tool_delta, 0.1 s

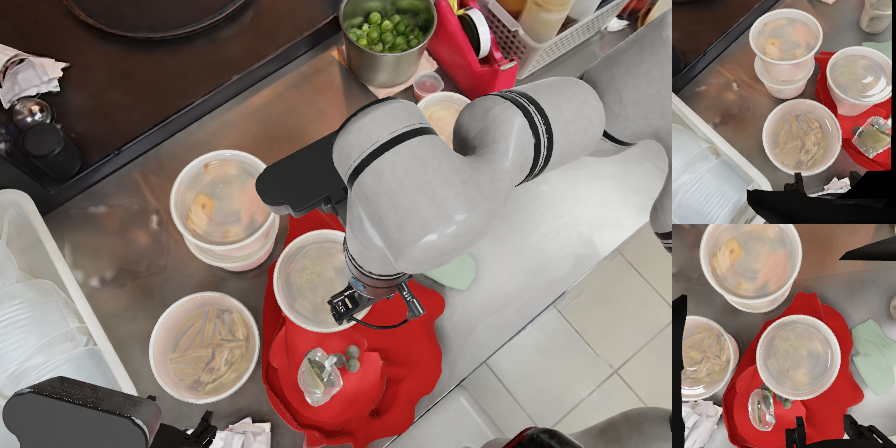R 36 584 122, 0 100 0, 86 0 51, 47. L -172 594 0, 6 90 42, 97 5 -24, 58. Camera 792, 0 94 35, 100 0 0

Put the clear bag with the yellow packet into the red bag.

done
